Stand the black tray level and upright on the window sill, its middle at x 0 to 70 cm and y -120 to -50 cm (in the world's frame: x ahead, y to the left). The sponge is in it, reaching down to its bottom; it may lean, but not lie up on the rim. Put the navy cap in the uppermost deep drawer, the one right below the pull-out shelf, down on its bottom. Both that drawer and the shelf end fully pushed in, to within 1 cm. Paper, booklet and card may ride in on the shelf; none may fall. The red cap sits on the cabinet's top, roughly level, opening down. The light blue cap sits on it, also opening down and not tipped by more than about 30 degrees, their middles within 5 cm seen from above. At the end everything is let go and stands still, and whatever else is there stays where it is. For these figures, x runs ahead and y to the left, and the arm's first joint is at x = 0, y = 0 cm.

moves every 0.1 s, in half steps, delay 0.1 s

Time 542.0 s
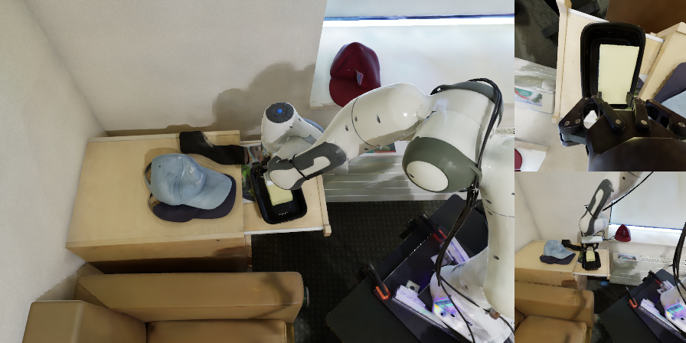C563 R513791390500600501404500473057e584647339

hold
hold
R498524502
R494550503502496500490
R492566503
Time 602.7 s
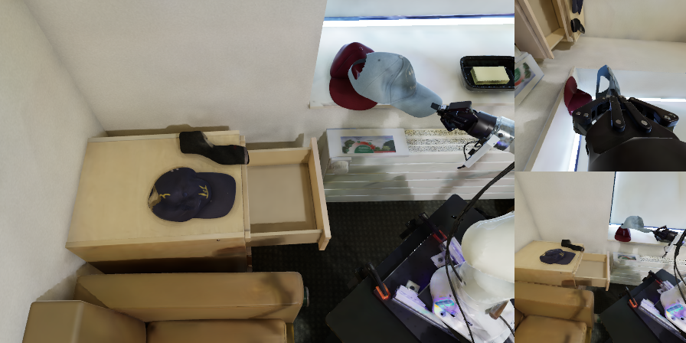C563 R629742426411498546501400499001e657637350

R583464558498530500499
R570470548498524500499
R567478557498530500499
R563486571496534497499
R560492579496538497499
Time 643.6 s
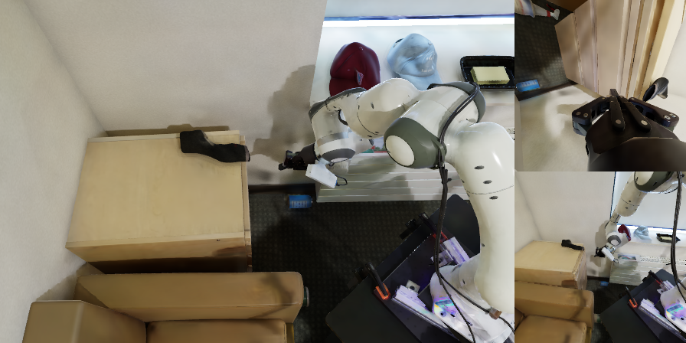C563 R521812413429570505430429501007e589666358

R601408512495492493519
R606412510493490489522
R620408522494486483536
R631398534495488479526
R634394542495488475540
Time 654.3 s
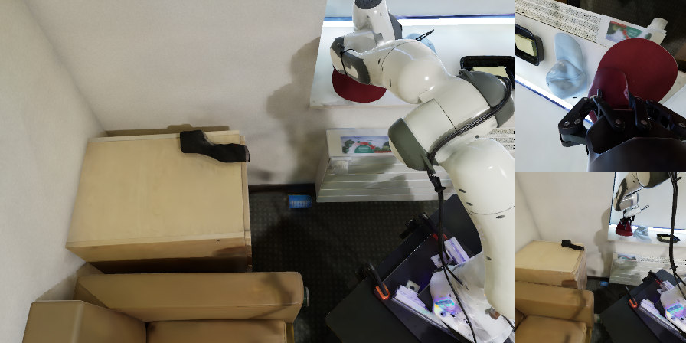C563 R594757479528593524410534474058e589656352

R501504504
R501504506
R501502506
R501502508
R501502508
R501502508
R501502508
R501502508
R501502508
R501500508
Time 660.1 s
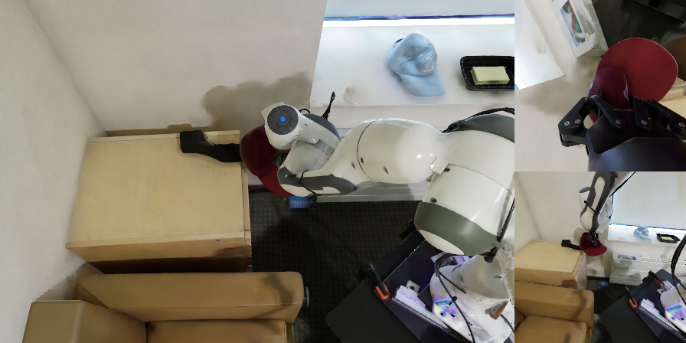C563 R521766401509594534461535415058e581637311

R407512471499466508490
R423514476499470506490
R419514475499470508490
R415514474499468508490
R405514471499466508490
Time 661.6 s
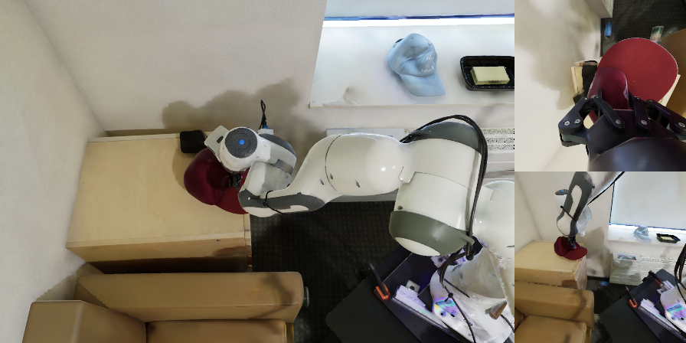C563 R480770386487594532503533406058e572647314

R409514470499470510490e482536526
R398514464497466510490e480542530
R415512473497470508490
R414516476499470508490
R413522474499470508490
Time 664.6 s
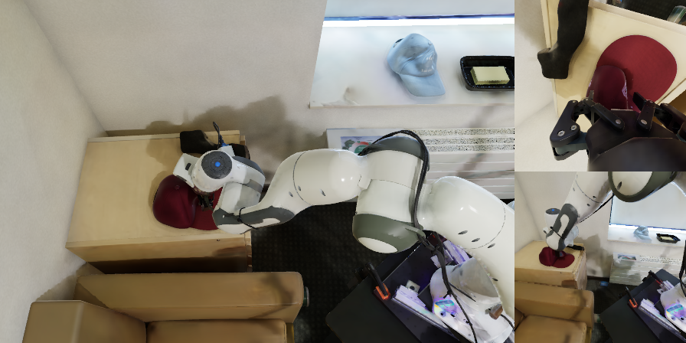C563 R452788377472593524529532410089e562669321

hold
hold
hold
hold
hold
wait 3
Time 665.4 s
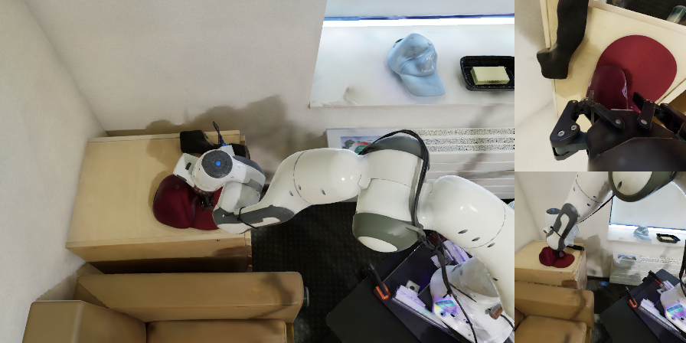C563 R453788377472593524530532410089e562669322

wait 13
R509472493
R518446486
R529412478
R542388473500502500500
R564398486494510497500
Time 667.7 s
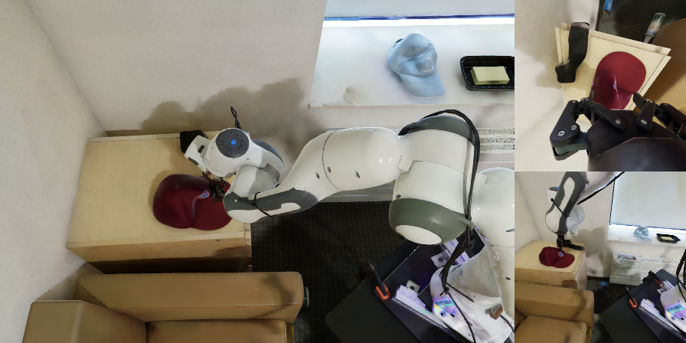C563 R466767375475595520521525405089e573648319

R591502540476532497500
R588500538476532499500
R580496535478530499500
R580496537476530499500
R582494537476530499500
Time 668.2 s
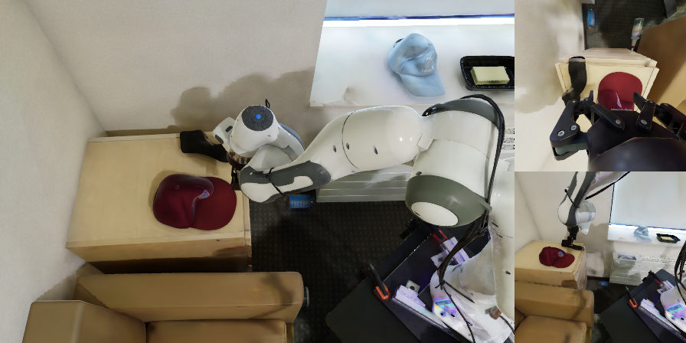C563 R483768383479597511501511401089e580642324

R578494537476528501500
R580494539478530501500
R581494541476530501500
R578494539478530499500
R577494541478530501500
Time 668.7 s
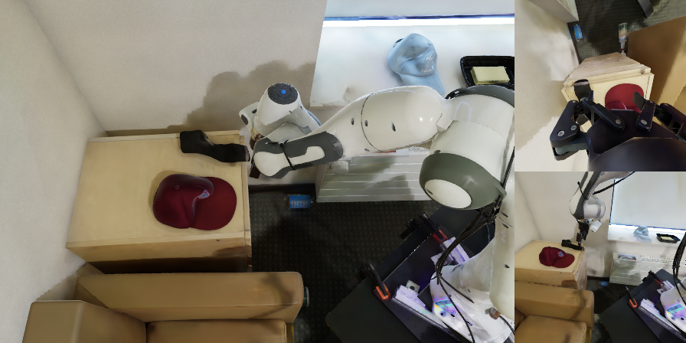C563 R499769390481598500482497402089e587639329

R577494543478530501500
R575494540478530501500
R577494543478530501500
R579494545477530503500
R579494545479530503500
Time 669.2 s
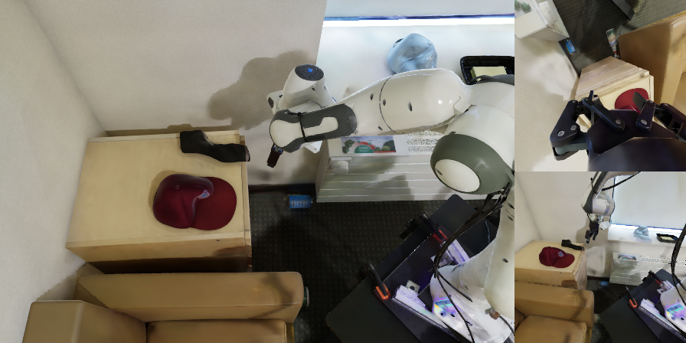C563 R515769397480598490464483408089e593636334

R580496547481532506500
R582496547481532506500
R582496547481532506500
R584496548481532508500
R586496550483532508500e548494531
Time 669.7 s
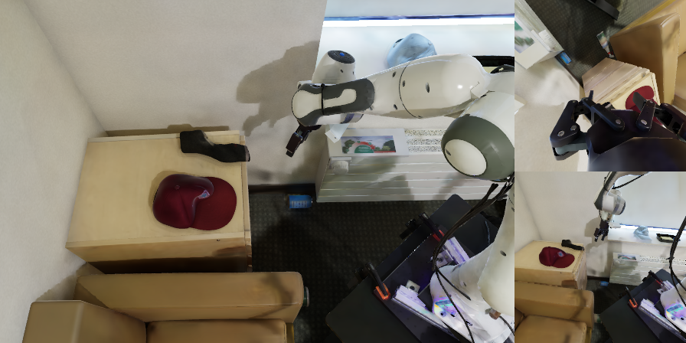C563 R530769404475595481447470420089e600635338

R588496550483532510500
R561494538489522507500
R560494536489522509500
R559494538489526511500
R569496542486530512500
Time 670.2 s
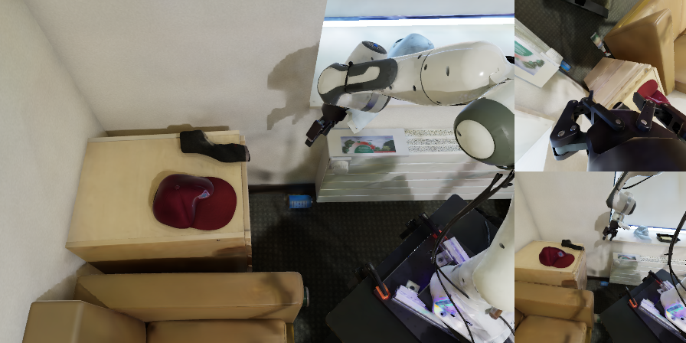C563 R545770411467592478436461434089e607634343

R558496536491522509500
R565496541490522511500
R569496542490526513500
R579496547488530515500
R590498550488532515500
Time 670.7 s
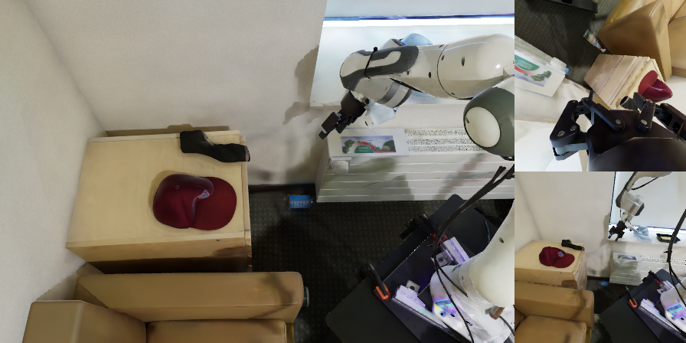C563 R556770416457587478430452447089e613634346

R596498553490532517500
R596500555490532517500
R594502553492532517500
R594506553492532517500
R588510552492532517500
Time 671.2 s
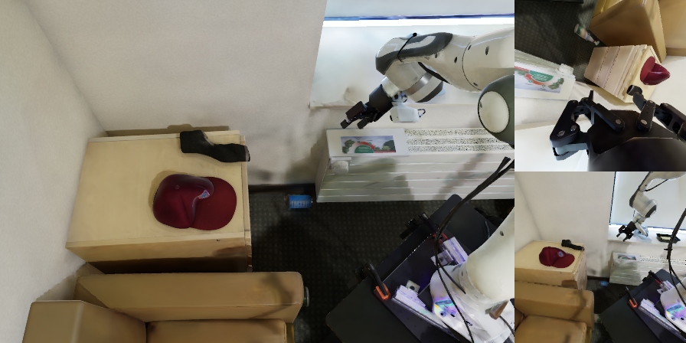C563 R573769423443580483427441465089e621634349

R590512552493532519500
R592514553493534519500
R588514548494532517500
R590516548496534518500
R592516549497534520500
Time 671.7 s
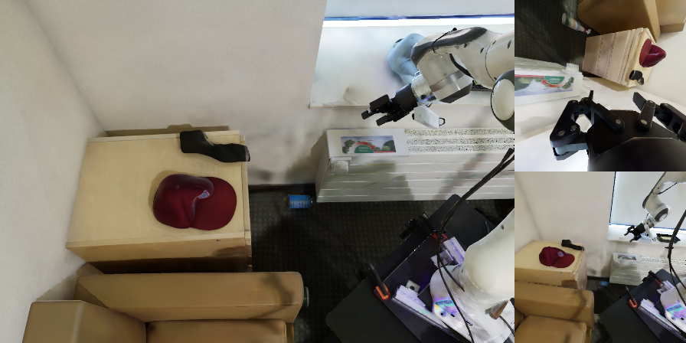C563 R589769430431572493430431483089e629635352

R583514543498530518500
R587516542497532520500
R593516543499536520500
R580516537500530518500
R586516534501534520492
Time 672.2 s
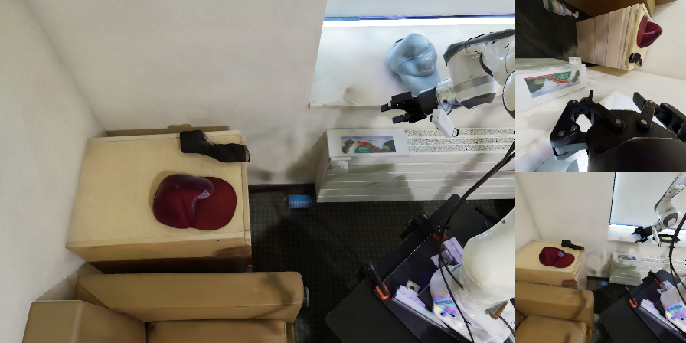C563 R603770436423563509437422497089e636637355

R590516534501536522492
R575516528502530516493
R581518527504532519494
R587516528505536521494
R593518527509542525489
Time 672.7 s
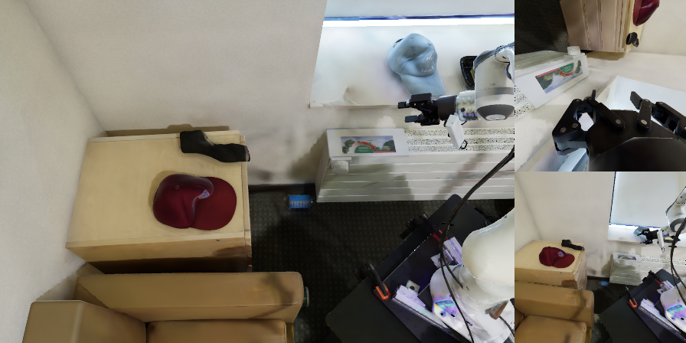C563 R616770440419552528448415508077e644639356

R602520524511544526494
R603520518513546526488
R601520515513546526493
R595520513515546526489
R593520512515546524494
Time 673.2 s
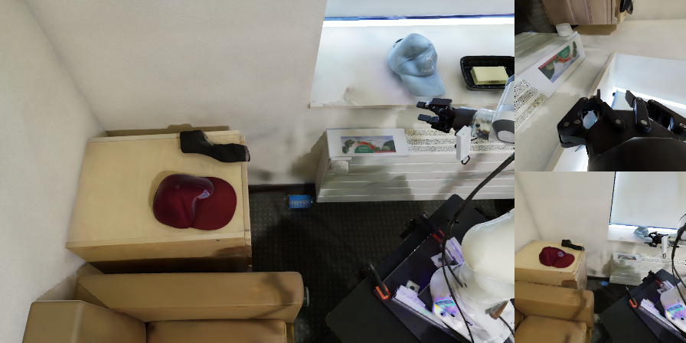C563 R632771443424536555465407513061e653643357

R591520512515546524489
R591520512515546526493
R589520512515546526489
R589520512517546526494
R575526528515542524490
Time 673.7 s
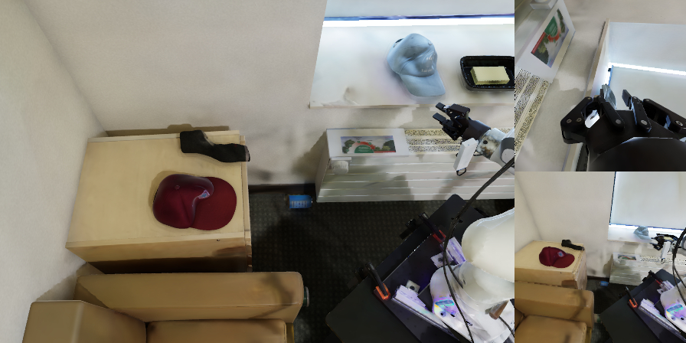C563 R648772445441519579484402511046e661647358

R557530538513536522495
R540532546510528517495
R525528540506518513500
R513526540505508509500
R507522537503504506500
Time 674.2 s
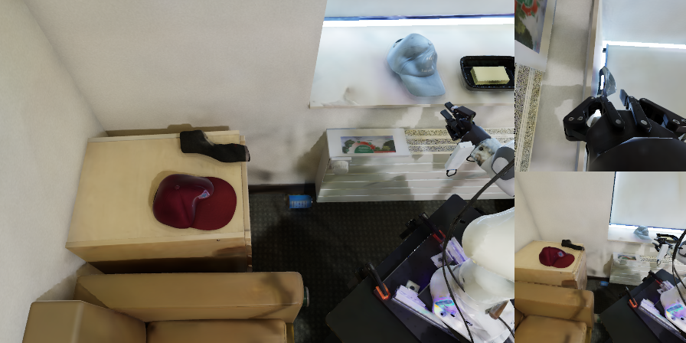C563 R656774449457508590495400506038e666654361

R505522535
R506522533
R504526531
R504528529
R502530529
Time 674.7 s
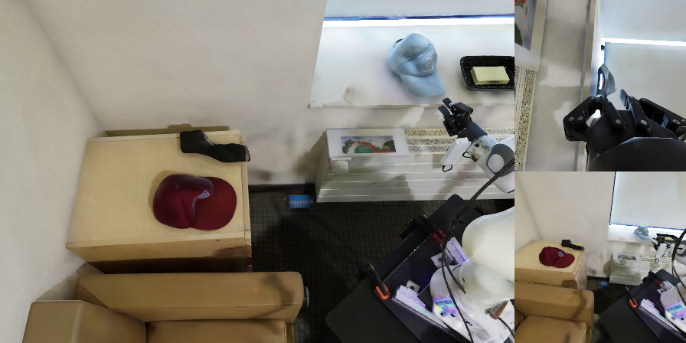C563 R655774453458505591496400504038e666656362

R503530527
R503530521
R504528517
R506528515
R506528513
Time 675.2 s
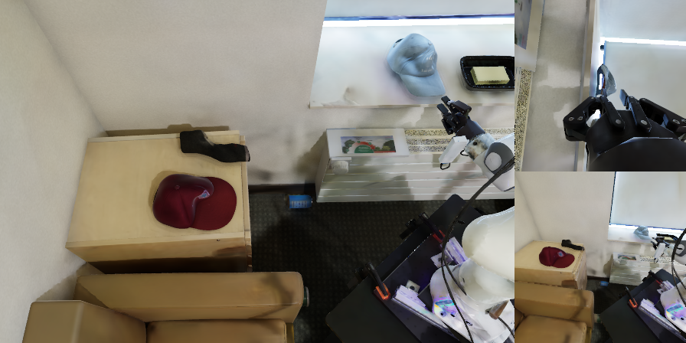C563 R655774455459504591497400503038e667657363

R506528513
R505526511
R503518508
R501510506
hold
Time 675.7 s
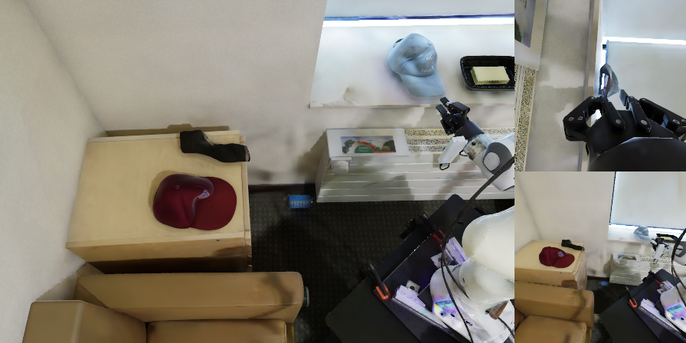C563 R655778457459505591497400504038e667660364

hold
R500496498
R499496496
R499496496
R499496496
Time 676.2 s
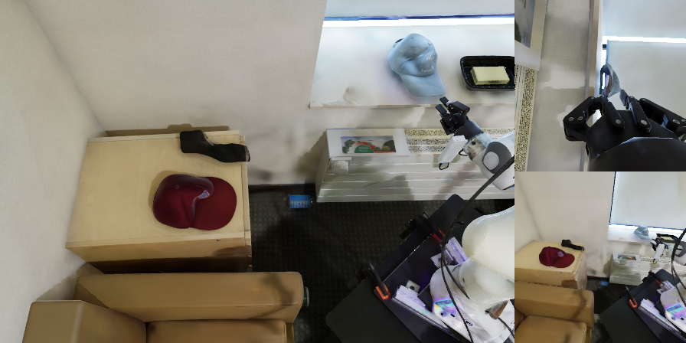C563 R656778457459505591498400505038e667660364

R499496496
R499496496
R499496496
R499496496
R499496496
R499496496
R499496496
R499496496
R500496498
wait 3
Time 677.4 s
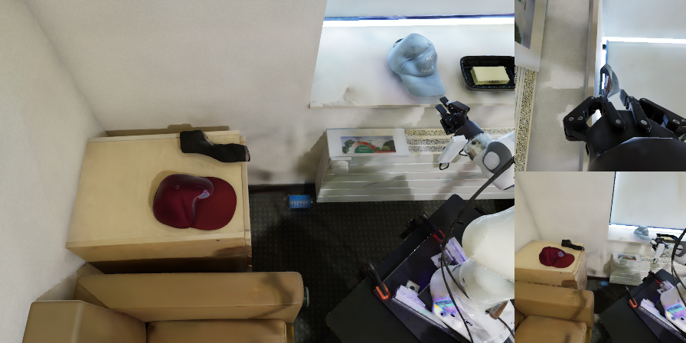C563 R655778457458505591498400505038e667660364

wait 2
R492502517
R483502534
R478502547
R474502555
R476504557
R480508558
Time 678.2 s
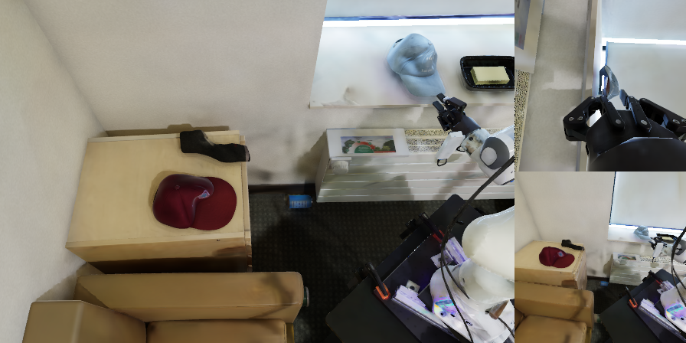C563 R652777461457506590497400505038e666660365

R482512556
R485514554
R490516543500506502500
R494518533500506502500
R497520524502506502500
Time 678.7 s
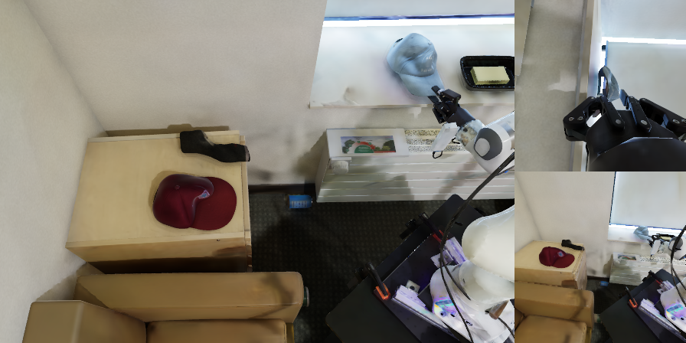C563 R649776467457506590497400505038e664660366

R499518520
R502518518502504502462
R502516518502504502462
R498514516502504502465
R496510512502502502476
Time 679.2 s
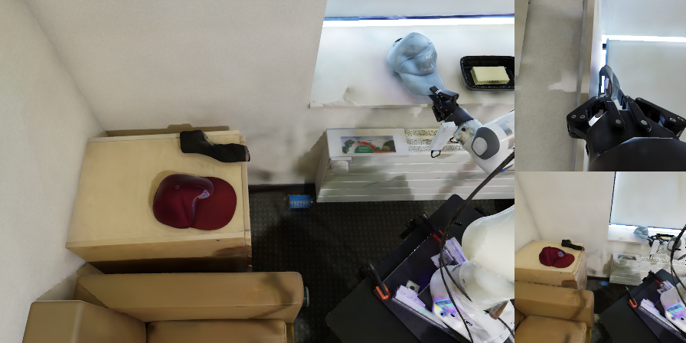C563 R649777469458506591497400505019e663661367

R497504506502500500487
R500500502500500500495
R503498496
R503498496
R503498494
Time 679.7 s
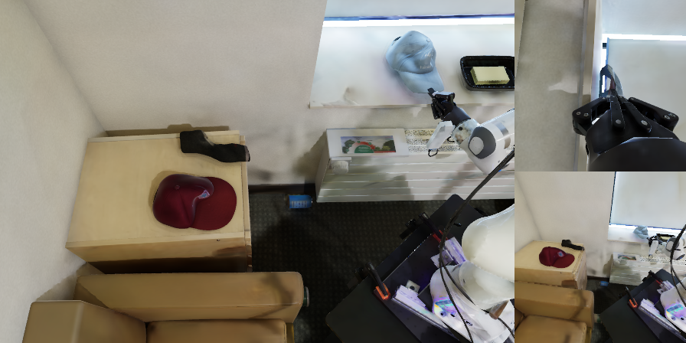C563 R649778471459505591498400505001e663663368

R503498494
R503498494
R503498494
R503498496
R503476494504500501499
R503454494508500503499
R506428487510500503499
R509404479509500505499
R512394469508500503499
R513392463506500503499
R508416467
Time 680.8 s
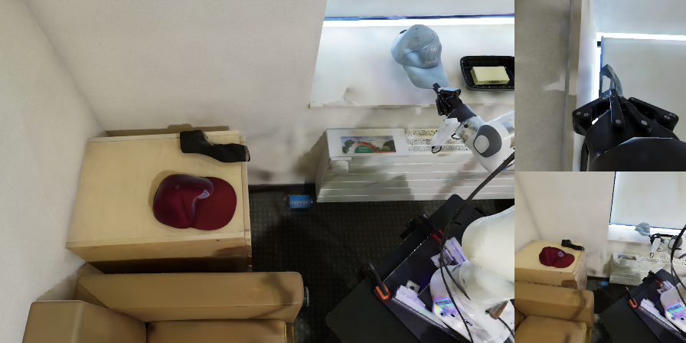C563 R651769469460502592499400502001e663658365

R499440474
R494464481
R492478487
R493482489504496501499
R495482493504496501499
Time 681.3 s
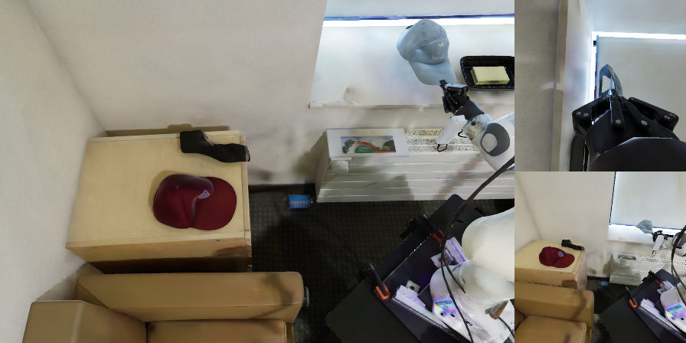C563 R652763466461502592500400502001e662651361

R495482493504496501499
R499486496
R498490498
R498496500
R498498500
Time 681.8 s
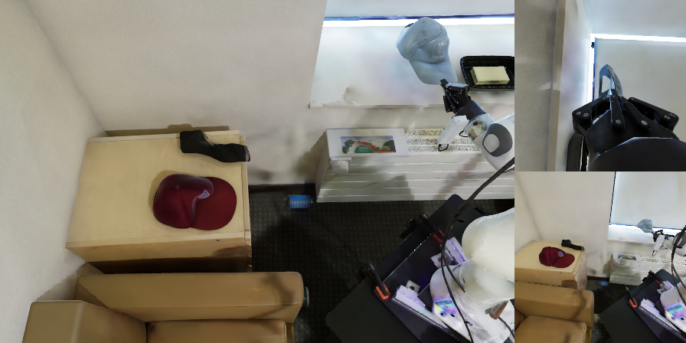C563 R651760465459500591500400500001e662650360

hold
hold
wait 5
R492498485496490497499
R484494466495480495499
R473486442491466491499
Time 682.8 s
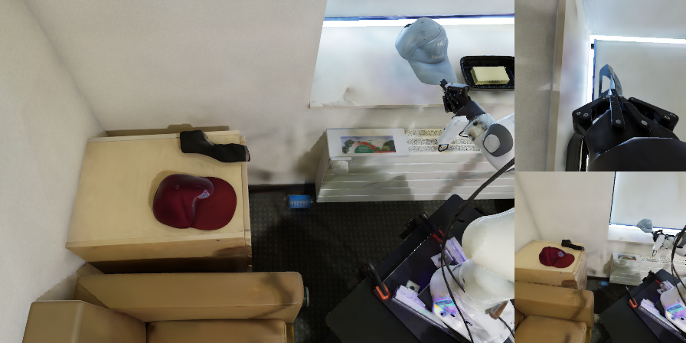C563 R650760464457500590500400500001e662649359

R472480424487458488499
R482480439491468491499
R480476437489468490499
R471478430489464490499
R473484442491470493499
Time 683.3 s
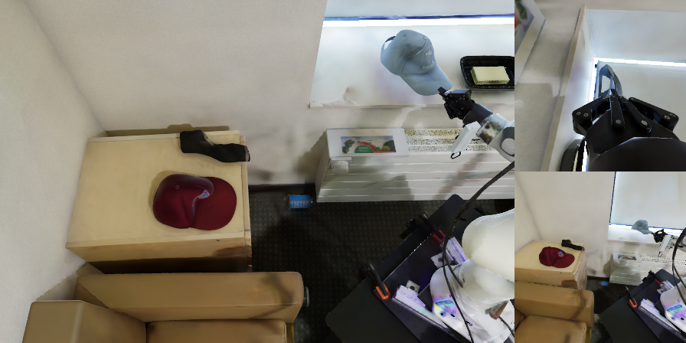C563 R645758453437508577494400505001e662644355

R467482441491470493499
R458480438491466491499
R457482442491468493499
R449480441493468493499
R441480440493468493499
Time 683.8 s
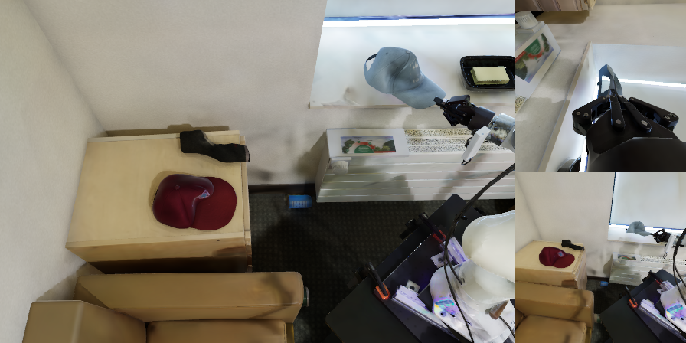C563 R638755441422514561488401508001e661640351

R434482437493466493499
R428482438495468493499
R423482441495470495499
R421482443497472496499
R439484458496478497499
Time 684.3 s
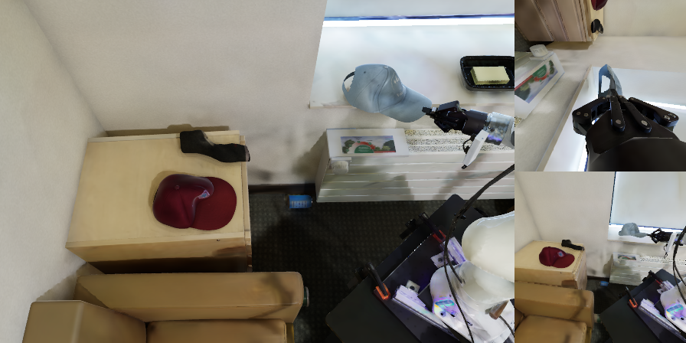C563 R625753429412519543483402508001e657636349

R439484460498480498499
R435484461498480498499
R423486457498478498499
R436486467500484498499
R430486468500484498499
